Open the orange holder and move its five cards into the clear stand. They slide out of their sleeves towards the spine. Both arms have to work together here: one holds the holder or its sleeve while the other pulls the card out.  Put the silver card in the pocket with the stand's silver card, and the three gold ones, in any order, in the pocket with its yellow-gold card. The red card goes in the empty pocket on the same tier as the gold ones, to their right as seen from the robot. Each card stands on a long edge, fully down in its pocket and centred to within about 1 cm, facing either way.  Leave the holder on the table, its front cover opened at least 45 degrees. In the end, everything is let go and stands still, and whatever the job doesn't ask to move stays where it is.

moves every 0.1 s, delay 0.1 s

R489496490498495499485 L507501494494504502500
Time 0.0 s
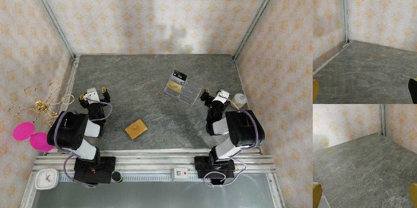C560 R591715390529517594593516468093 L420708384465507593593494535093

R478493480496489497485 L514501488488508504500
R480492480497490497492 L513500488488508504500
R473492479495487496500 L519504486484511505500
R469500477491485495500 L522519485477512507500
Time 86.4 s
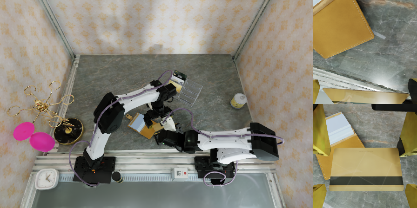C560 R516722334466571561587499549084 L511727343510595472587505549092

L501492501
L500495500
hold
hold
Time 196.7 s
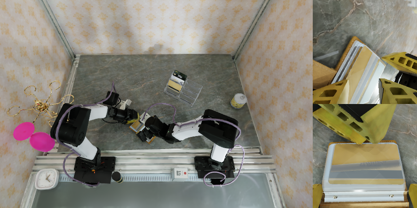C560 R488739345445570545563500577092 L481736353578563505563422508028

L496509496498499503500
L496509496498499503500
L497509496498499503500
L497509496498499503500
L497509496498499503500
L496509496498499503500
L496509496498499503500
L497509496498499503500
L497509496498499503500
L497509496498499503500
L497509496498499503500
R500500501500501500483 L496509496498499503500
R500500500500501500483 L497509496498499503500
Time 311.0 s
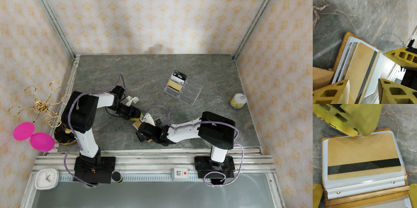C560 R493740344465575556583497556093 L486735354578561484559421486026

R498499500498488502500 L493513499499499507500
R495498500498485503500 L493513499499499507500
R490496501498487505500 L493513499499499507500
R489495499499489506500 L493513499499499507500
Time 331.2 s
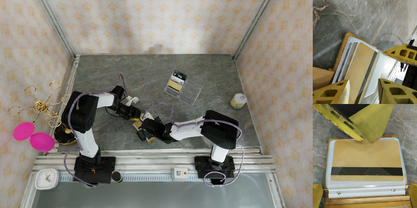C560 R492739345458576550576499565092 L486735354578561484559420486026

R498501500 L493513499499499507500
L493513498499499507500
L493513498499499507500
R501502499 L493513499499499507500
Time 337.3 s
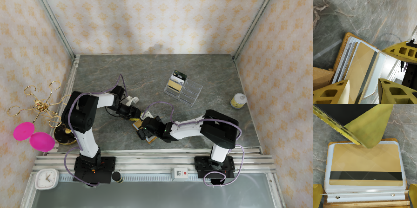C560 R491739346456575550575501566092 L486735354578561484559420486026

R500503500 L493513499499499507500
R500503500 L493513499499499507500
R500503500 L493513498499499507500
R501503500 L493513499499499507500
R501503500 L493513499499499507500
R501503500 L493513499499499507500
R501502500 L493513498499499507500
R501502500 L493513498499499507500
R501502500 L493513499499499507500
R501502500 L493513499499499507500
R502502498 L493513498499499507500
R503502497 L493513499499499507500
R503502497 L493513499499499507500
R504503496 L493513499499499507500
R504504496 L493513499499499507500
R505505496 L493513499499499507500
R505505496 L493513498499499507500
R505505496 L493513498499499507500
R505505496 L493513499499499507500
R505505497 L493513499499499507500
R505505497 L493513498499499507500
R504505498 L493513499499499507500
R504505499 L493513499499499507500
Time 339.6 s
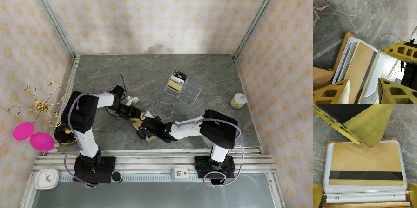C560 R491740346456575550575501566092 L486735354578561484559420486026

R503505500 L493513499499499507500
R503505500 L493513499499499507500
R503505500 L493513499499499507500
R503505499 L493513499499499507500
R502505499 L493513499499499507500
R502505498 L493513499499499507500
R502505498 L493513499499499507500
R502505499 L493513499499499507500
R503505499 L493513498499499507500
R503505499 L493513498499499507500
R502505499 L493513499499499507500
R502505499 L493513499499499507500
R502505498 L493513499499499507500
R502505498 L493513499499499507500
R502501498 L493513498499499507500
R502497498500500500500 L493513498499499507500
R502495498 L493513498499499507500
R502492498 L493513498499499507500
R503491498 L493513499499499507500
R503490498 L493513499499499507500
R504490498 L493513498499499507500
R504490498 L493513498499499507500
R503490498 L493513499499499507500
R503490498 L493513499499499507500
R503490498 L493513499499499507500
R501489499 L493513498499499507500
R498489500501500503500 L493513499499499507500
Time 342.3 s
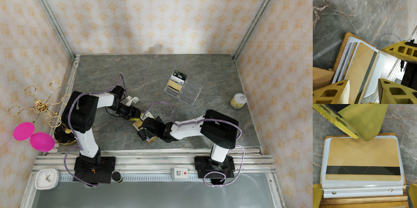C560 R493740346458577549575499566092 L486735354578561484559420486026

R497492501502500503500 L493513499499499507500
R497496501 L493513499499499507500
R498498501 L493513499499499507500
R498498500 L493513498499499507500
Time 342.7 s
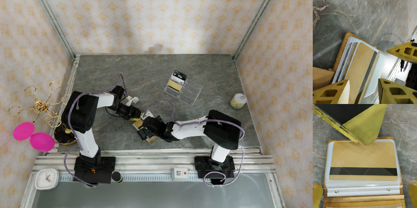C560 R493737346457576549575500566092 L486735354578561484559420486026

R498499501 L493513499499499507500
R498499501 L493513499499499507500
R498499501 L493513498499499507500
L493513498499499507500
L493513499499499507500
L493513499499499507500
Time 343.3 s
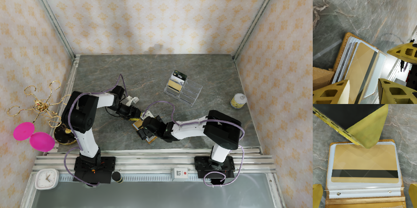C560 R492737346456574550575500566092 L486735354578561484559420486026

R502502500 L493513498499499507500
R501502499 L493513498499499507500
R501501499 L493513498499499507500
L493513499499499507500
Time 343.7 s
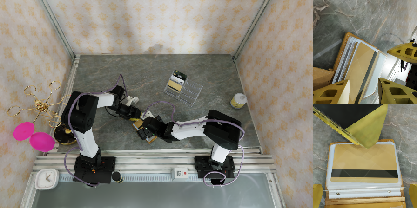C560 R492737346456574550575500566092 L486735354578561484559420486026

L493513499499499507500
L493513499499499507500
R498501498499501499478 L493513499499499507500
R495501497499501499478 L493513498499499507500
R494501496499501498488 L493513499499499507500
R493501497 L493513499499499507500
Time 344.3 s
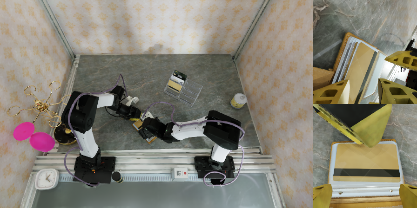C560 R492737345455574550575500566071 L486735354578561484559420486026

R493501499498502498500 L493513499499499507500
R494502500498503498500 L493513498499499507500
R496505501498503498500 L493513498499499507500
R498508500498502497500 L493513499499499507500
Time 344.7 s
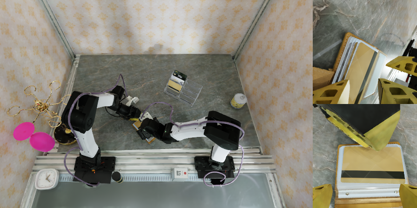C560 R490735344455573551575500566071 L486735354578561484559420486026

R499509501498502497500 L493513499499499507500
R498509501498502497500 L493513499499499507500
R498508501498502498500 L493513498499499507500
R498507501498501498500 L493513499499499507500
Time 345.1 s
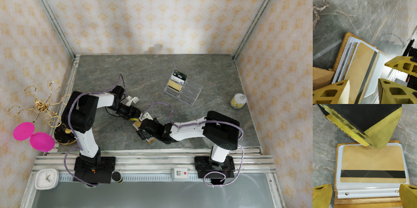C560 R490736344456574551575500566071 L486735354578561484559420486026

R497505501 L493513499499499507500
R497505501 L493513499499499507500
R497505501 L493513498499499507500
R498505501 L493513498499499507500
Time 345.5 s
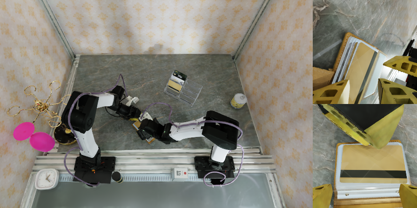C560 R490737344456574551575499566071 L486735354578561484559420486026

R500503500 L493513498499499507500
R501502500 L493513499499499507500
L493513498499499507500
L493513499499499507500
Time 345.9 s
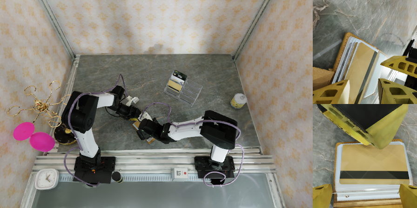C560 R490738344457575550576499565071 L486735354578561484559420486026

L493513499499499507500
L493513498499499507500
L493513498499499507500
R500501500 L493513498499499507500
R500502501 L493513499499499507500
R500503501 L493513498499499507500
R499503501 L493513498499499507500
R498502500 L493513499499499507500
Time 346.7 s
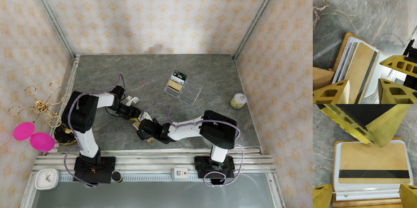C560 R490739344458576550576499565071 L486735354578561484559420486026

R498501501 L493513498499499507500
R498501501 L493513498499499507500
R498501501 L493513499499499507500
R497501500 L493513499499499507500
R497502500 L493513499499499507500
R497501500 L493513498499499507500
R497501500 L493513499499499507500
R497501500 L493513498499499507500
R497501501 L493513498499499507500
R497501501 L493513498499499507500
R497501500 L493513499499499507500
R497501499 L493513499499499507500
R498500500 L493513499499499507500
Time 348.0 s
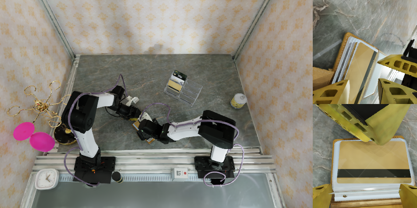C560 R490740344459576550576498565071 L486735354578561484559420486026

R498500500 L493513499499499507500
R498500500 L493513499499499507500
R497500499 L493513499499499507500
R498500499 L493513498499499507500
R498500500 L493513499499499507500
L493513499499499507500
L493513499499499507500
L493513498499499507500
R498501500 L493513498499499507500
R499501500 L493513499499499507500
R499501501500498501500 L493513499499499507500
L493513499499499507500
L493513498499499507500
L493513498499499507500
L493513498499499507500
L493513498499499507500
L493513498499499507500
L493513499499499507500
L493513499499499507500
L493513499499499507500
L493513498499499507500
L493513498499499507500
L493513498499499507500
L493513499499499507500
L493513499499499507500
R500501502500498501508 L493513498499499507500
R501501502500498501508 L493513498499499507500
R502501503500499501505 L493513498499499507500
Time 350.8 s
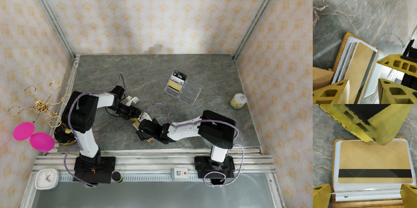C560 R489740344458576549575499566076 L486735354578560484559420486026

R504501505 L493513498499499507500
R504501504 L493513498499499507500
R505502504 L493513499499499507500
R505502504 L493513499499499507500
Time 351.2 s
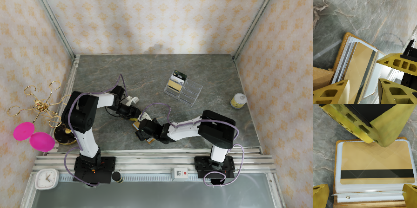C560 R489740344457576549575500566078 L486735354578560484559420486026

R505502504 L493513498499499507500
R505502503 L493513498499499507500
R505502503 L493513498499499507500
R505502503 L493513499499499507500
R505502503 L493513498499499507500
R505502503 L493513499499499507500
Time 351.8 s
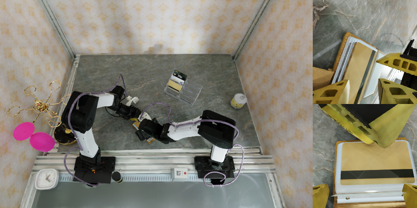C560 R489740344456575549575501566078 L486735354578560484559420486026

R505502503 L493513499499499507500
R505502503 L493513498499499507500
R505502503 L493513498499499507500
R505502503 L493513498499499507500
R504499501 L493513498499499507500
R502496499500500500500 L493513499499499507500
R502495497 L493513498499499507500
R502493496 L493513498499499507500
R503492496 L493513498499499507500
R504491496 L493513498499499507500
R504491497 L493513498499499507500
R504491497 L493513498499499507500
R504491497 L493513498499499507500
R504491497 L493513498499499507500
R504491496 L493513498499499507500
R504493497 L493513498499499507500
R505496498 L493513499499499507500
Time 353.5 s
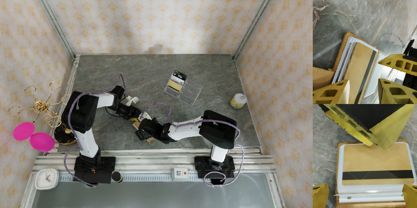C560 R489738344455575549575502566078 L486735354578561484559420486026

R506500499 L493513498499499507500
R505503499 L493513498499499507500
R504502499 L493513499499499507500
R502501500 L493513499499499507500
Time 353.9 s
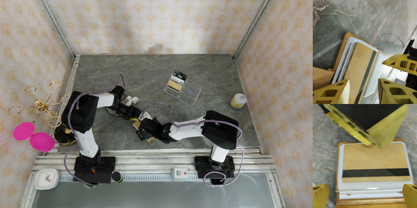C560 R490737344456575549575501566078 L486735354578561484559420486026

L493513498499499507500
L493513498499499507500
L493513498499499507500
R503500502501500500512 L493513499499499507500
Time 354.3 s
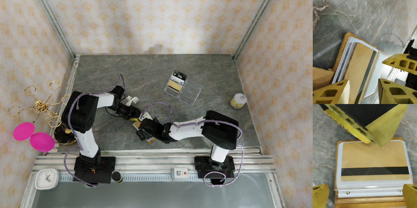C560 R490738344456576548575501566078 L486735354578561484559420486026

R505500503501499500512 L493513498499499507500
R506499504501498500507 L493513499499499507500
R504498505501497500500 L493513498499499507500
R501497505501496500500 L493513498499499507500
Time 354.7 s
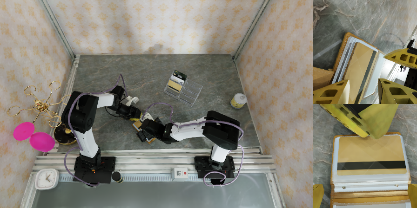C560 R492738343457576548575500566090 L486735354578561484559420486026

R499498504502496500500 L493513498499499507500
R497500502501496500500 L493513499499499507500
R497501502501496501500 L493513498499499507500
R495501502501497501500 L493513498499499507500
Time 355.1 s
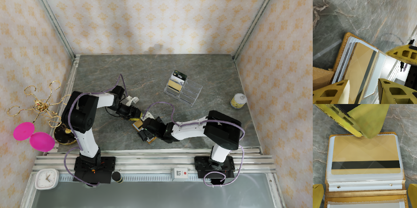C560 R493738344458577548575499567090 L486735354578561484559420486026

R495503503501497501500 L493513498499499507500
R493501503502497502500 L493513498499499507500
R493501503502497502500 L493513498499499507500
R494501502501497502500 L493513498499499507500
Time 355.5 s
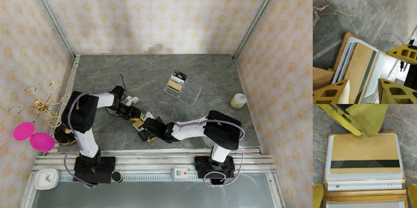C560 R494739344457577548574500567090 L486735354578561484559420486026

R494501502501497501500 L493513498499499507500
R494501502501497501500 L493513499499499507500
R495501502 L493513499499499507500
R496502502 L493513499499499507500
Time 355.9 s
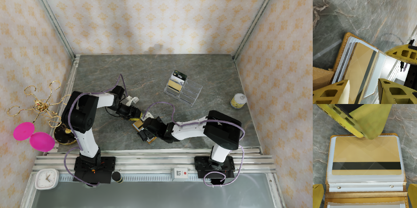C560 R493738344456576548573500568090 L486735354578561484559420486026

R498503501 L493513499499499507500
R500504500 L493513498499499507500
R500503500 L493513498499499507500
L493513498499499507500
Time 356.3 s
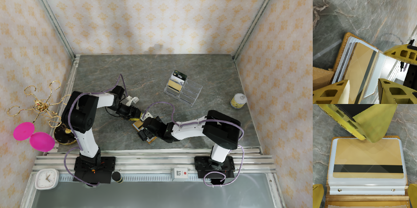C560 R492739345455576547572500569090 L486735354578561484559420486026

L493513499499499507500
L493513498499499507500
L493513498499499507500
L493513499499499507500
R500500501 L493513499499499507500
R500501502 L493513498499499507500
R500502502 L493513498499499507500
R499502502 L493513499499499507500
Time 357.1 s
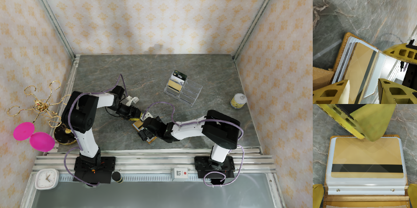C560 R492739345455576547573500569090 L486735354578561484559420486026

R498501502 L493513498499499507500
R498501502 L493513499499499507500
R498500502 L493513499499499507500
R497500502 L493513499499499507500
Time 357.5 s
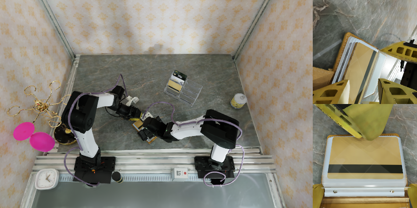C560 R493740345456576547573500569090 L486735354578561484559420486026

R497499501 L493513498499499507500
R497499501 L493513498499499507500
R497499501 L493513499499499507500
R497499501 L493513498499499507500
R497499501 L493513498499499507500
R497499501 L493513498499499507500
R497499501 L493513498499499507500
R497499501 L493513498499499507500
R497499501 L493513498499499507500
R497498501 L493513498499499507500
R497499501 L493513498499499507500
R497498501 L493513499499499507500
R497498501 L493513499499499507500
R497498501 L493513498499499507500
R496498501 L493513499499499507500
R496498501 L493513498499499507500
R496498502 L493513499499499507500
R495498502 L493513498499499507500
R495498503 L493513498499499507500
R495498503 L493513498499499507500
R495498503 L493513498499499507500
R495498503 L493513498499499507500
R495498503 L493513498499499507500
R495498502 L493513498499499507500
R495498502 L493513498499499507500
R495498503 L493513498499499507500
R495498503 L493513498499499507500
R495498503 L493513498499499507500
R495498503 L493513499499499507500
R495498503 L493513499499499507500
R495498503 L493513498499499507500
R495498503 L493513498499499507500
R496498502 L493513498499499507500
R498498501 L493513498499499507500
R498498500 L493513498499499507500
R499499500 L493513498499499507500
R499498500 L493513499499499507500
R499498500 L493513498499499507500
R499498500 L493513498499499507500
R498497500 L493513498499499507500
R498497500 L493513499499499507500
R498497500 L493513499499499507500
R498497500 L493513498499499507500
R498497500 L493513498499499507500
R498497500 L493513499499499507500
R498497500 L493513498499499507500
R498497500 L493513499499499507500
R499497500 L493513498499499507500
R498497500 L493513498499499507500
R498497500 L493513498499499507500
R498497500 L493513498499499507500
R498497500 L493513498499499507500
R498497500 L493513498499499507500
R498497500 L493513498499499507500
R498496500 L493513498499499507500
R498496500 L493513498499499507500
R498496500 L493513498499499507500
R497496501 L493513499499499507500
R497496501 L493513498499499507500
R497497501 L493513498499499507500
R496497502 L493513498499499507500
R497497502 L493513498499499507500
R496497502 L493513498499499507500
R496497502 L493513498499499507500
R496497502 L493513498499499507500
R496497502 L493513498499499507500
R496497502 L493513498499499507500
R497497502 L493513498499499507500
R496497502 L493513498499499507500
R496497502 L493513498499499507500
R496497502 L493513498499499507500
R497497502 L493513499499499507500
R496497502 L493513498499499507500
R497497502 L493513498499499507500
R498496501 L493513498499499507500
R499494500 L493513498499499507500
R499492500 L493513498499499507500
R498489501 L493513498499499507500
R497487501 L493513498499499507500
R496485502 L493513498499499507500
R496485502 L493513499499499507500
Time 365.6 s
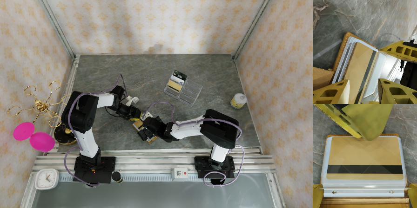C560 R492740346456576547572500569090 L486735354578560484559420486026

R499488501 L493513498499499507500
R503495498 L493513499499499507500
R504499498 L493513498499499507500
R504499498 L493513498499499507500
R504499498 L493513498499499507500
R504499498 L493513498499499507500
R504499498 L493513498499499507500
R504499498 L493513498499499507500
R504499498 L493513498499499507500
R504499498 L493513498499499507500
R503499498 L493513498499499507500
R503499498 L493513498499499507500
R504499499 L493513498499499507500
R504499499 L493513498499499507500
R504499499 L493513498499499507500
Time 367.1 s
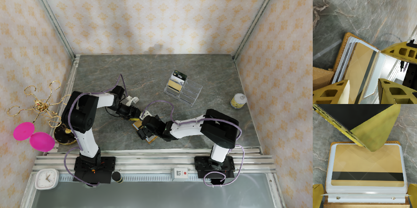C560 R491739346455575547572500569090 L486735354578561484559420486026

R503498499 L493513498499499507500
R502499500 L493513498499499507500
R502500500 L493513498499499507500
R502501500 L493513498499499507500
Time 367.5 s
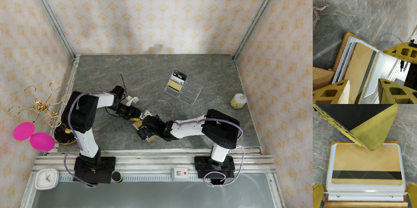C560 R491738346455576547572500569090 L486735354578561484559420486026

L493513498499499507500
L493513498499499507500
L493513498499499507500
L493513498499499507500
R500501500 L493513498499499507500
R499502501 L493513498499499507500
R499503501 L493513499499499507500
R499504501 L493513498499499507500
R498505501 L493513498499499507500
R498506502 L493513498499499507500
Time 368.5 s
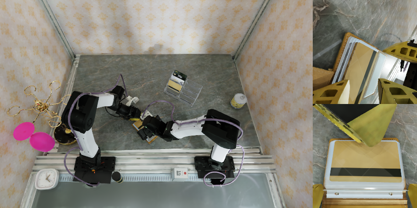C560 R492739346456576547572499569090 L486735354578561484559420486026

R497504503 L493513498499499507500
R497504502 L493513498499499507500
R497504502 L493513498499499507500
R496504502 L493513498499499507500
R496504502 L493513498499499507500
R496504502 L493513498499499507500
R498505502 L493513498499499507500
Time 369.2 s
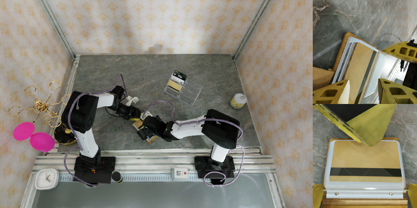C560 R492739346455576547572500569090 L486735354578560484559420486026

R499504501 L493513499499499507500
L493513499499499507500
L493513498499499507500
L493513499499499507500
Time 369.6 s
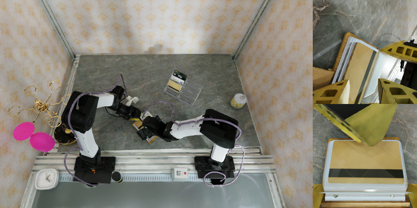C560 R492740346455576547572500569090 L486735354578560484559420486026

L493513499499499507500
L493513498499499507500
R498499502 L493513498499499507500
R497499504 L493513498499499507500
R497499503 L493513498499499507500
R496499502 L493513499499499507500
R497499502 L493513498499499507500
R497499501 L493513498499499507500
R497499501 L493513498499499507500
R497499501 L493513498499499507500
R497499501 L493513498499499507500
R497499501 L493513498499499507500
R497499501 L493513498499499507500
R497499501 L493513498499499507500
R497499501 L493513498499499507500
R497498501 L493513499499499507500
R497498501 L493513498499499507500
R497498501 L493513498499499507500
R497499501 L493513498499499507500
R497498501 L493513498499499507500
R497498501 L493513498499499507500
R497498501500500500488 L493513498499499507500
R497498501500500500488 L493513498499499507500
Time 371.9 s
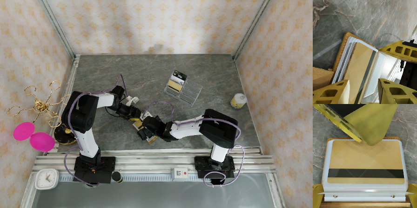C560 R492740346455576547572500569086 L486735354578560484559420486026

R498499502501501500493 L493513498499499507500
R498499502501500500495 L493513498499499507500
R498498502500500500495 L493513498499499507500
R498499502500500500495 L493513498499499507500
R498498502501500500505 L493513498499499507500
R498498502 L493513498499499507500
R498499502 L493513498499499507500
R498498502 L493513498499499507500
R498498502 L493513498499499507500
R498499502 L493513498499499507500
R498498502 L493513498499499507500
R498498502 L493513498499499507500
R498498502 L493513498499499507500
R498498502 L493513498499499507500
R498499502 L493513498499499507500
R498499502 L493513498499499507500
R498498502 L493513498499499507500
R498499502 L493513498499499507500
R498498502 L493513498499499507500
R499499501 L493513498499499507500
R500500500 L493513498499499507500
R501500499 L493513498499499507500
R502501498 L493513498499499507500
R503502498 L493513498499499507500
R504503498 L493513498499499507500
R506503497 L493513498499499507500
R507504497 L493513498499499507500
